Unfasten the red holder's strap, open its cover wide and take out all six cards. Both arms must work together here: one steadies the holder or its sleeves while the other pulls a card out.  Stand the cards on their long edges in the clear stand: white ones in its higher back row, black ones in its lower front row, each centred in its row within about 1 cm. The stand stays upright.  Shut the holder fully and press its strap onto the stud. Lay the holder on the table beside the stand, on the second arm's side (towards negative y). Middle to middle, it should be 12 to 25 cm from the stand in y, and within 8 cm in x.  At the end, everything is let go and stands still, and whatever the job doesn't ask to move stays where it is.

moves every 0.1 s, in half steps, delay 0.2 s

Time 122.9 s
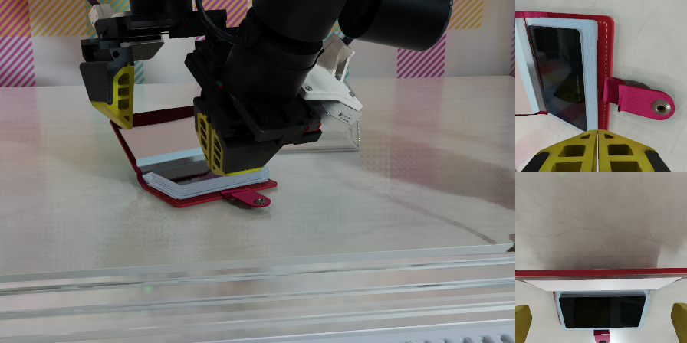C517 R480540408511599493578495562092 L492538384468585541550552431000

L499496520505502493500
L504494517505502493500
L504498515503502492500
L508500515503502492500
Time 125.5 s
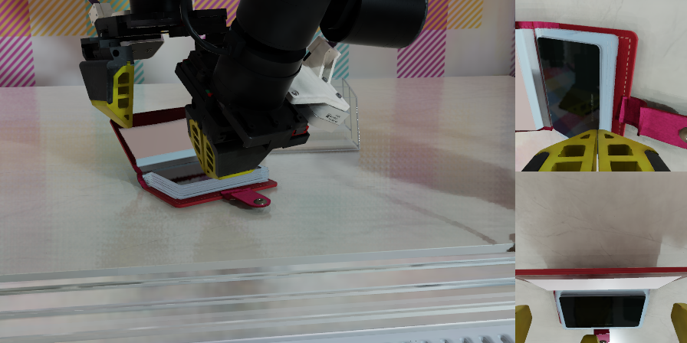C517 R480539408511599493578496562092 L491540389472586543552552432000

L494516497
L494516497
L494516497
L494516497
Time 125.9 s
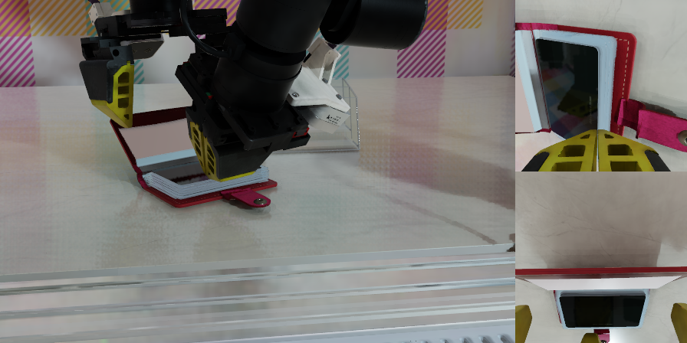C517 R480539408511599493578496562092 L491540389472586543552551432000

L494514497
L494514497
L494514497
L496512497
L500500500500500500500
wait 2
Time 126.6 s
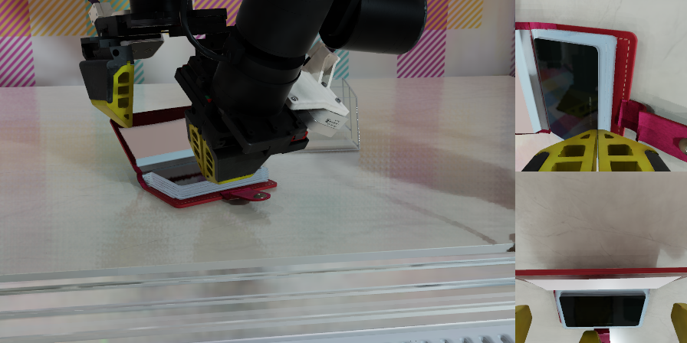C517 R480539408511599493578496562092 L490541389471585544552552432000

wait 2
L503502496
L503502494
L505504495
L505504495
L503504494
L503504496
L503504496
L503504496
L503504496
L503504496
L503504496
L503504496
L503504496
L503502496
L503502496
L501498496498500500500
L501494496494500501500
L501494494
L501494492
L501494494
L501494494
L501494492
L501494492
L501494494
L501494496
L501494496
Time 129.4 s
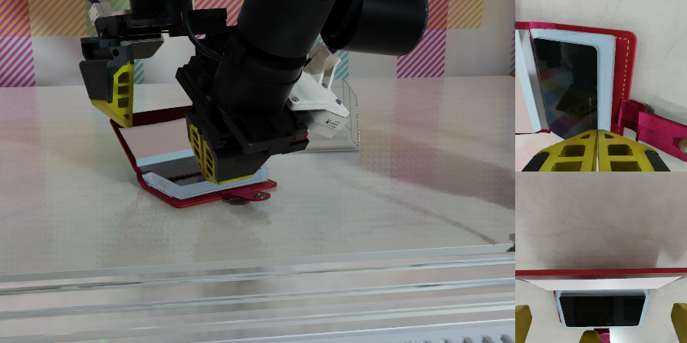C517 R480539408511599493578496562092 L491541388471586542551552432000

L500492500
L499492504
L501492506
L501492506
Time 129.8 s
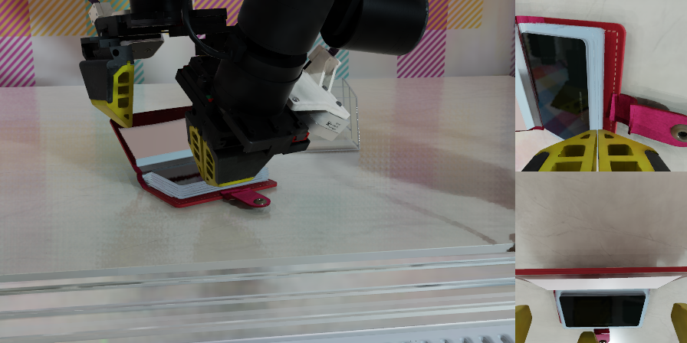C517 R480539408511599493578496562092 L490541387470587540552549430000

L501492506
L501494506
L501494506
L501494506
L499494504
L499496504
L499496504
L500496502
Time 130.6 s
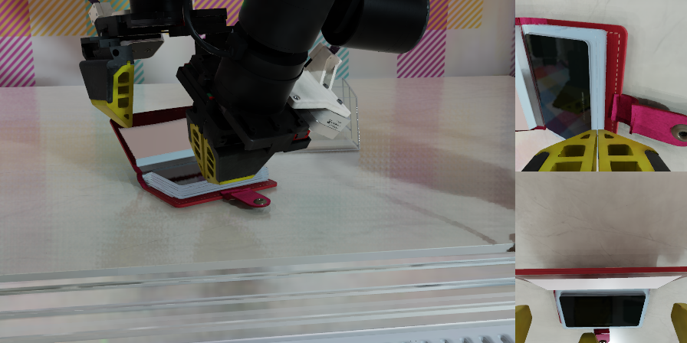C517 R480539408511599493578496562092 L491541388471587540552550430000

hold
L500502502
L500504502
L500506502
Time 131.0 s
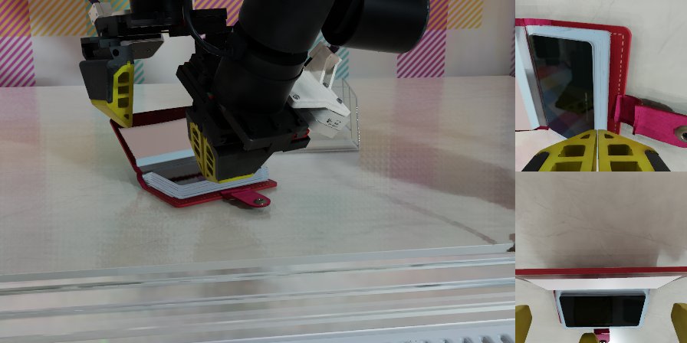C517 R480539408511599493578496562092 L491540388470586541551551431000

L500508502
L500510500
L500512500
L500514500
L500516500
L500516500
L500514500
L500516500
L500516500
L498514500
L496514499
L496510499
L500500500500500500500
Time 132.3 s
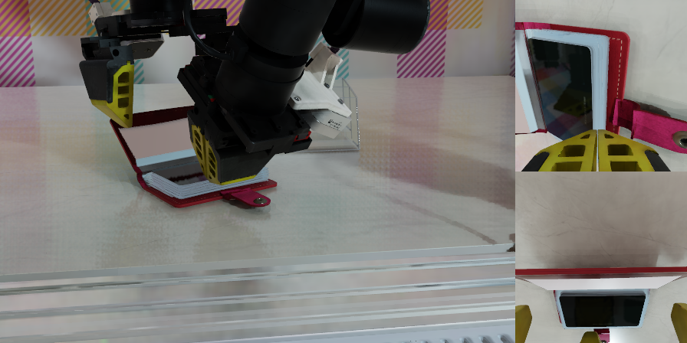C517 R480539408511599493578496562092 L491541388471586542552551431000

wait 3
L497500504
L495500507
L493500509
L492498511
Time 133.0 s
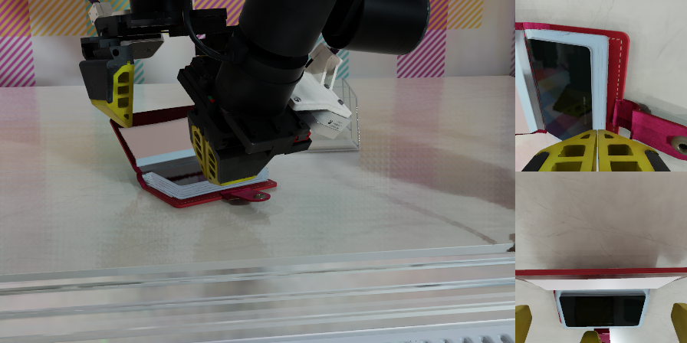C517 R480539408511599493578496562092 L491541388471586542552551431000

L490498513
L488498516
L485498518
L485498520
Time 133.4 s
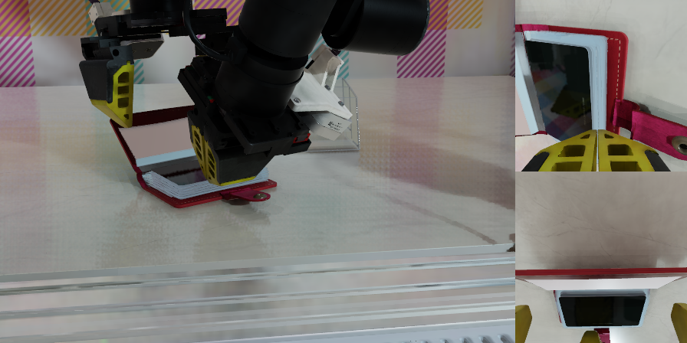C517 R480539408511599493578496562092 L491541388471586542550551430000

L485498520
L485498518501494496500
L488498516501494496500
L488498514501494496500
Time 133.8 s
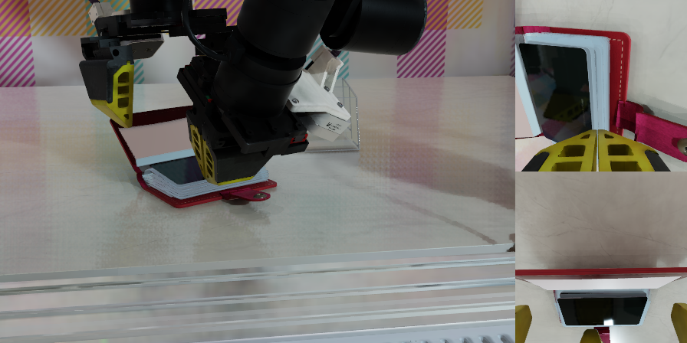C517 R480539408511599493578496562092 L491541389471586542549551429000

L488498514501494496500
L488498514501494496500
L488498514501494496500
L488498514501494496500
L493488505501494496500
L499480496500494498500
R510504485502500500460 L500472484
R522506473506500503460 L502464472
R530504460507500505460 L511462449500494498500
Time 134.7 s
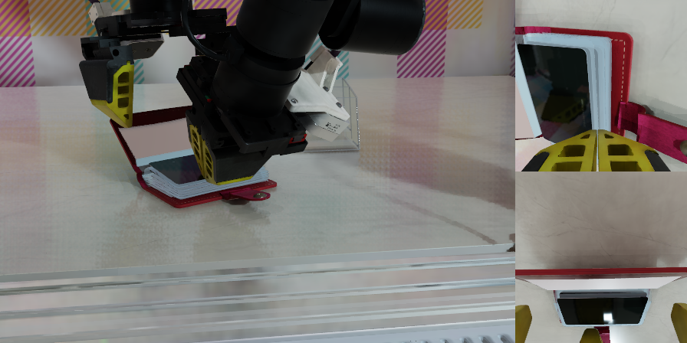C517 R480540408511599493578496562074 L490541389471586543549551430000

R519494462510500512460 L524460431500494498500
R507492463514500516460 L533464422501494496500
R503498466514502514476 L532470428501492494500
R499502478511502510494 L518480446499488496500
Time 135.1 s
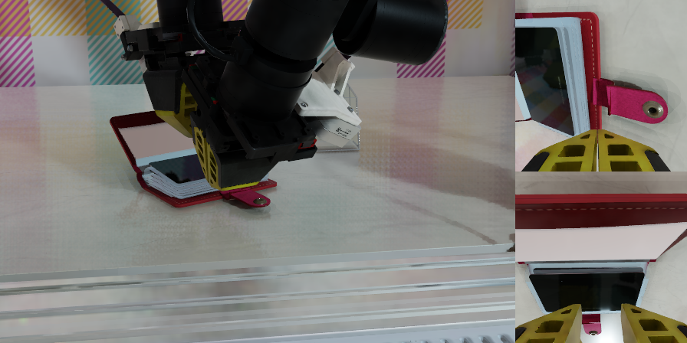C517 R488541402512599493578495562016 L493540382471585544547553429000

R499506482511504508500 L503486466496486499500
R504510482511504508500 L497488481494488499500
R511512479509504505500 L493486489494490499500
R502504488509502505500 L495486489494492499500
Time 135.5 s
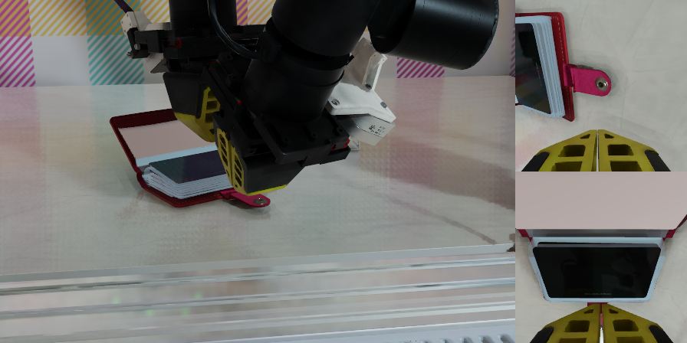C517 R490542397508600496578496563000 L497538375472585545548553430000

R495502495509502505500 L495486489494492499500
R497502495509502505500 L495486489494492499500
R503504490510502503500 L497486492496494499500
R506504489510502503500 L499488494
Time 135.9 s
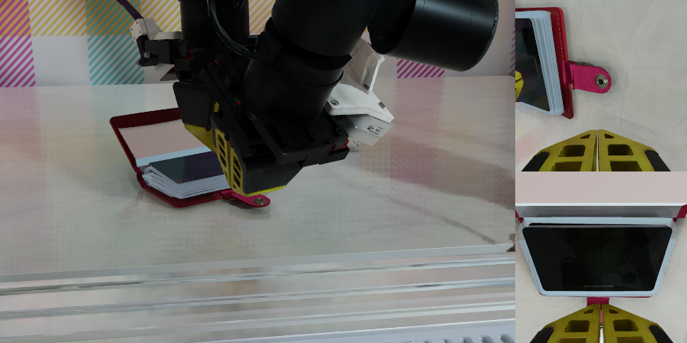C517 R492544394506600497578497562000 L496538374471585544549552431000

R503502490510502503500 L499492496
R503504492508502503500 L500494498
R499502496508502501500 L502494500
R496500499508502501500 L504494501
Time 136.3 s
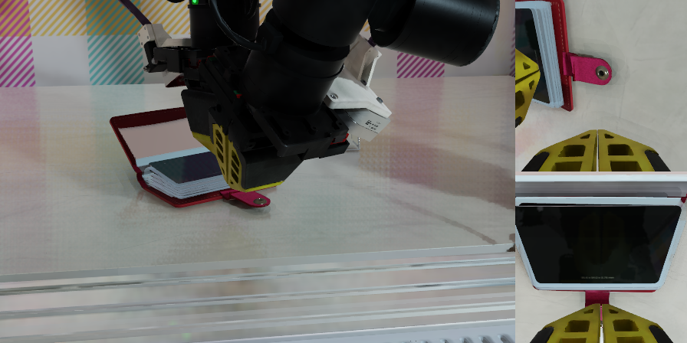C517 R494545392505600498578497562000 L496537374470586542551552431000

R494498501508502501500 L504496501
R498498502506502501500 L504496501
R500498502506502499500 L504496503
R500496502506502499500 L504496501
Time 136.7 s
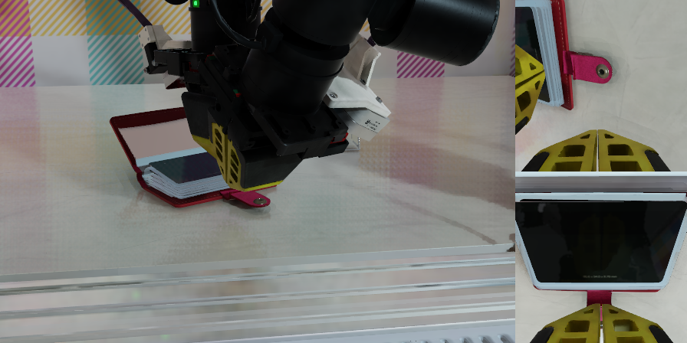C517 R494545391504600499578497562000 L496537373470586542551552431000

R498496502 L502496500
L502496500
L502496500
L502498502
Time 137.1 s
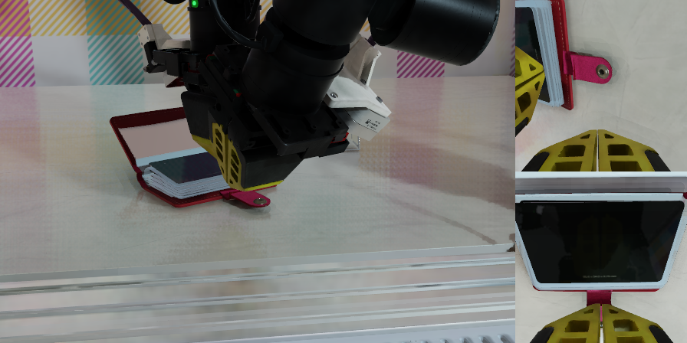C517 R494545391505600501579496561000 L496537373470586542551552431000

hold
hold
hold
hold
hold
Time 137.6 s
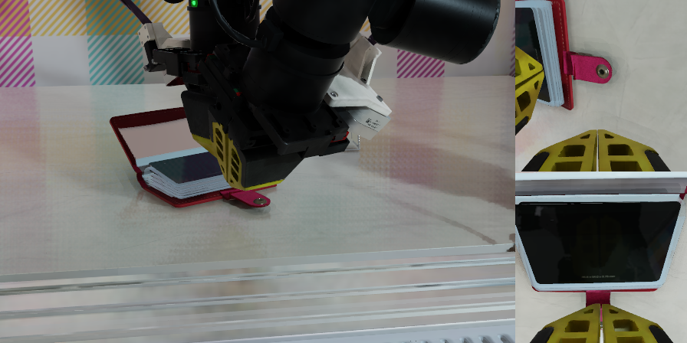C517 R494545392505600501579495561000 L496537373470586542551552431000

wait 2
R498506500
R498512502
R498512502
R502516500
R504520499
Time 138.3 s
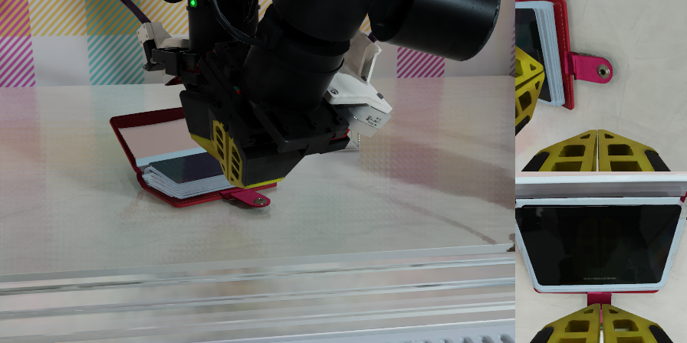C517 R493545392504600502579496561000 L496537373470586542551551431000

R506522497
R508524497
R508524497
R508526497
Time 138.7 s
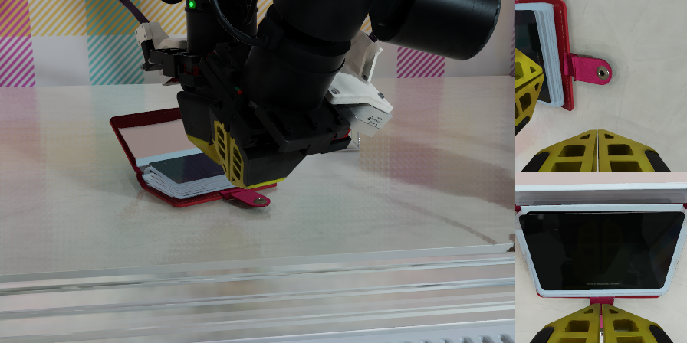C517 R492545392503600502579496561000 L497537374471586542551551431000

R508526497
R508526497
R508524497497498495500
R511524495497498495500
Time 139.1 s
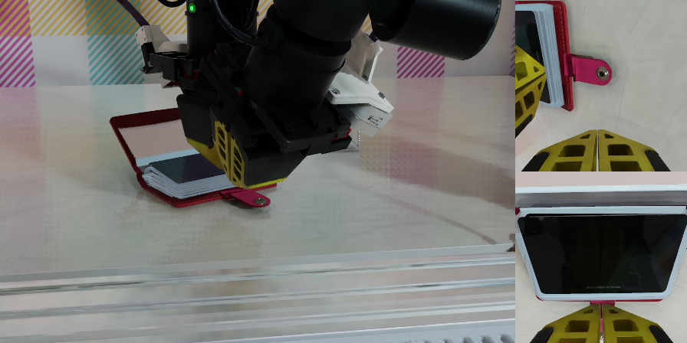C517 R492546392502600503579496561000 L497537374471586542551551431000

R511524495497498494500
R511522495497498494500
R508518497497500495500
R508518497497500495500
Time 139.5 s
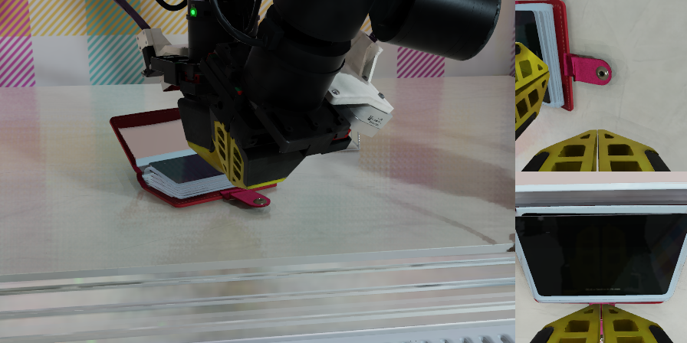C517 R492547392502600503579496561000 L496537374471586542551551431000

R506516497
R504514499
R502510498
R502508498
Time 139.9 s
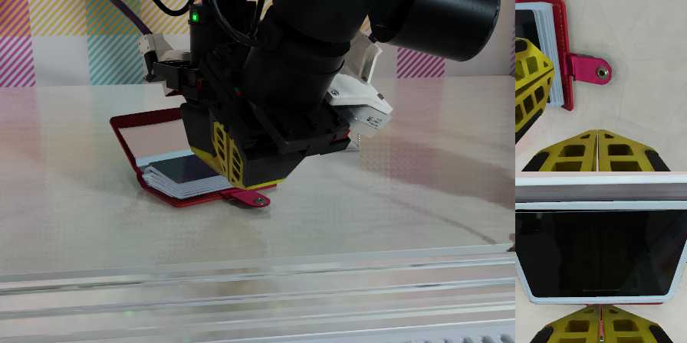C517 R493548392504600502579496561000 L496537373471586542551551431000

R500500500500500500500
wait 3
R498500502
R497498506
R495498507
R493498509
R489498509
R486498512
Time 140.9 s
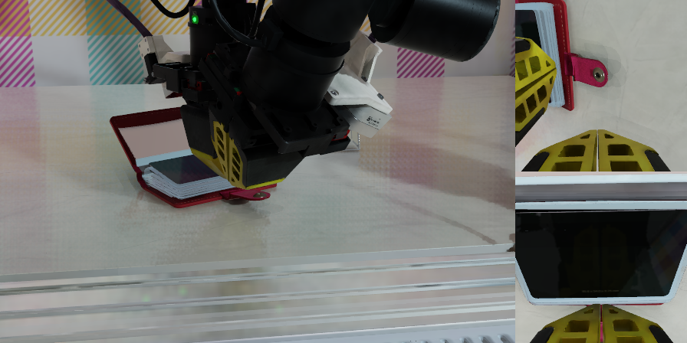C517 R493548392504600502579496561000 L496537374471586542551551431000

R486498514
R484498516
R486498516
R486498514
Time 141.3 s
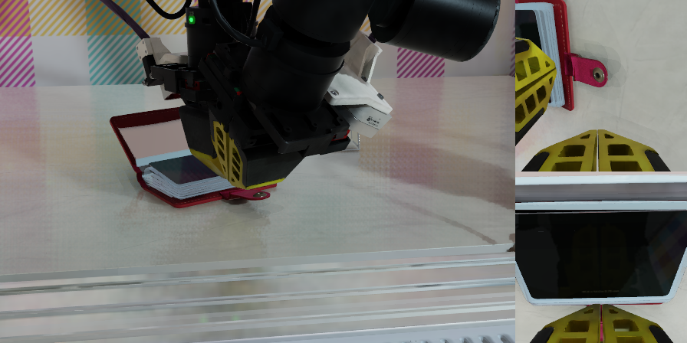C517 R493548392506600501579495561000 L496537374471586542551551431000

R488498514
R486498514
R486498514
R488498514
R486498514
R486498514
R490496511
R493494505
R496494499499500504500
R498490498
R501488494
R501488494
R501490496
R500490498
R500490498
R501490496
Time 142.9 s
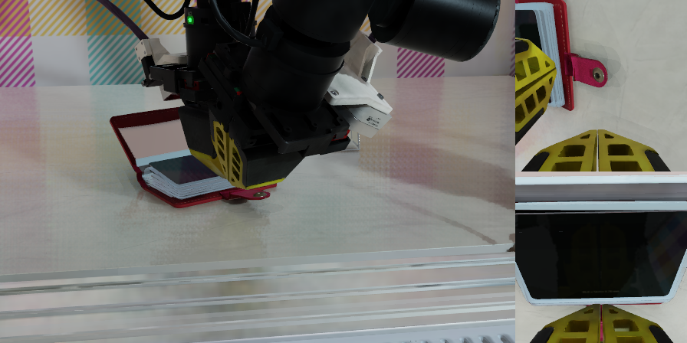C517 R493548392506600501579494561000 L496537374471586542551551431000

R499490496
R499490496
R500490498
R500490498
R500490498
R501480496
R501470496
R501458494
R503446492
R503446494
R503448496
R496456499501500506500
R494462501501500508500
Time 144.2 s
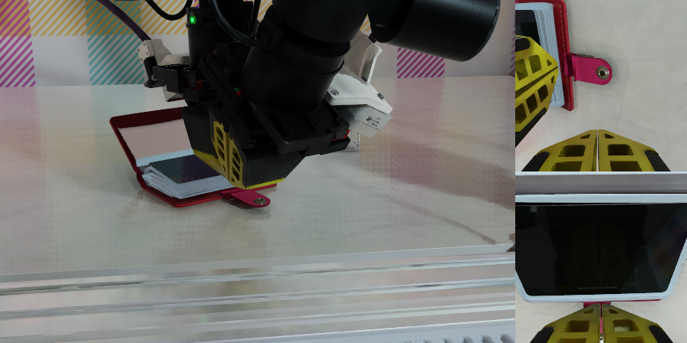C517 R494548391508600500579494562000 L496537374471586542551551431000

R492468501503500508500
R492472501503500508500
R492478501503500508500
R492484503503500508500
R492488503501500508500
R494486503501500508500
R494484501501500508500
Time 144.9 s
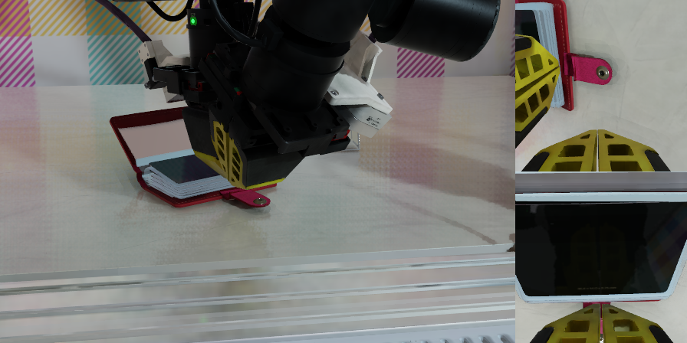C517 R494548391507600501579494562000 L496537374471586542551551431000

R492484499501500506500
R492482499501500506500
R492484501501500506500
R494482501501500506500
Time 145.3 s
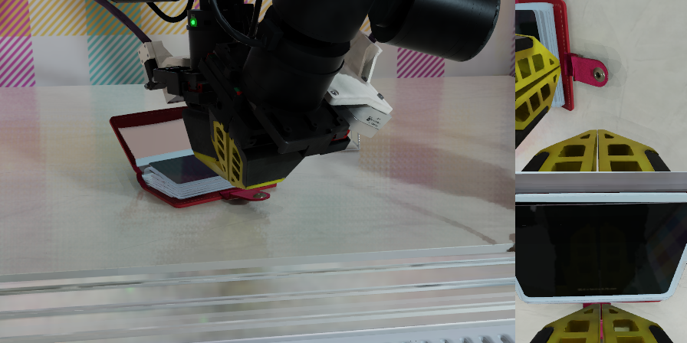C517 R494548391507600501579494562000 L496537374471586542551551431000

R494484501501500506500
R492484501501500506500
R494484501501500506500
R494484501501500506500
R496486501
R500492500
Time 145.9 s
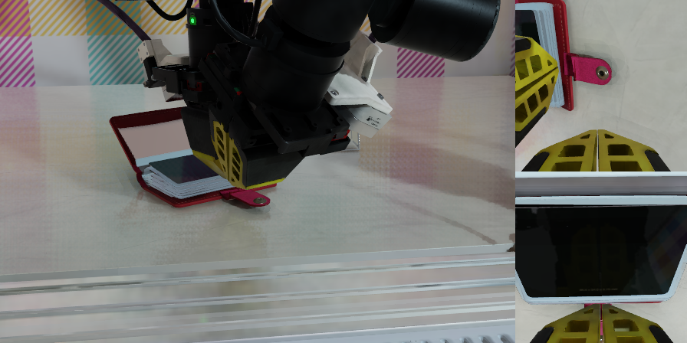C517 R493548392506600501579495561000 L496537374471586542551551431000

hold
R503502496
R503502496
hold
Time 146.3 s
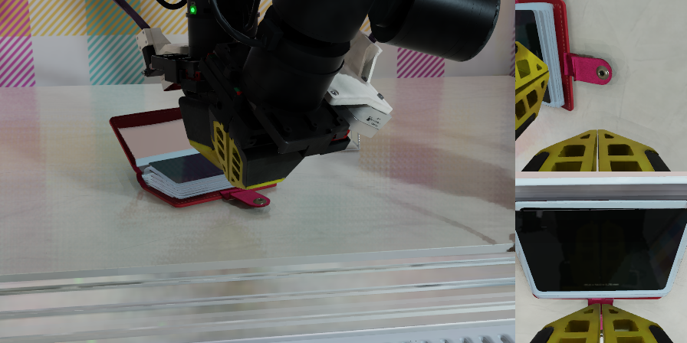C517 R493546391504600501579496561000 L496537374471586542551551431000

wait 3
R500504500
R500508502
R500510502
R498512502
R498510502
R498510502
R497510504
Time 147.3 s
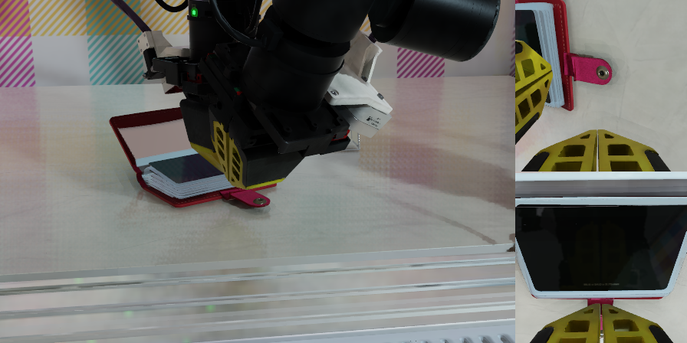C517 R493547392504600502579496561000 L496537374471586542551551431000

R495510505
R495510509
R492510511
R490508515
R488508516
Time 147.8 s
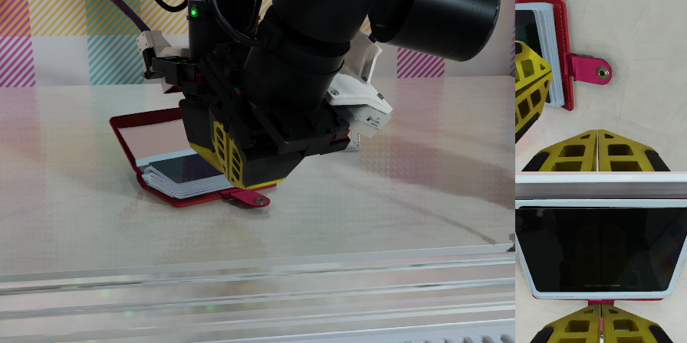C517 R493547392504600502578496562000 L496537374471586542551551431000

R488510516
R488512514
R492516511
R495516509
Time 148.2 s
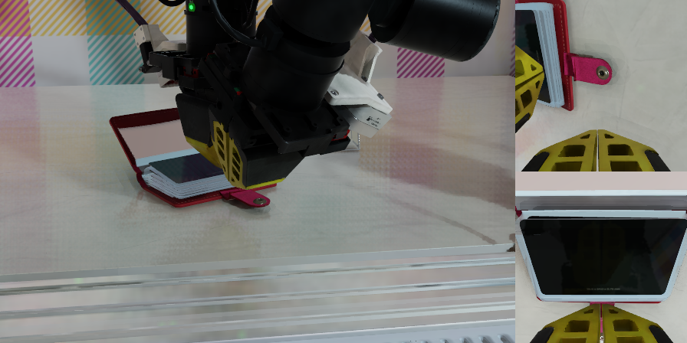C517 R492546393502600502578497562000 L496537374471586542551551431000

R497516508499502494500
R499516508499502494500
R501514506
R506508503
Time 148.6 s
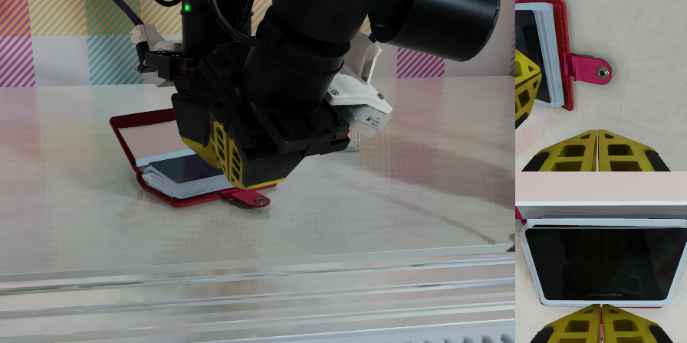C517 R491546393502600502578497562000 L496537374471586542551551431000

R504502503
R504502501
R504502501
R504502501
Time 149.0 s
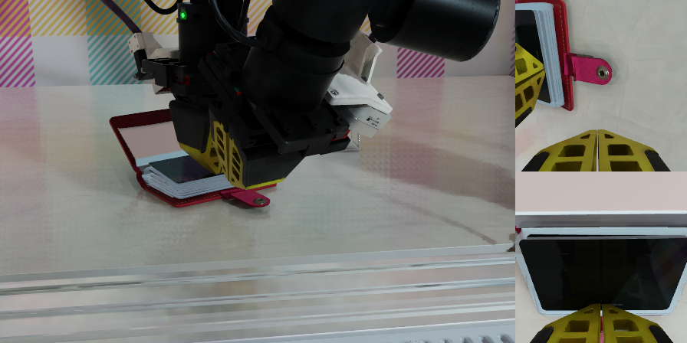C517 R490547394503600502579496562000 L496537374471586542551551431000

R504502499
R504502499
R504502499
R502502498
R502502498
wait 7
R502488502
R499474504
R487452518502500500540
R471432534505500507540
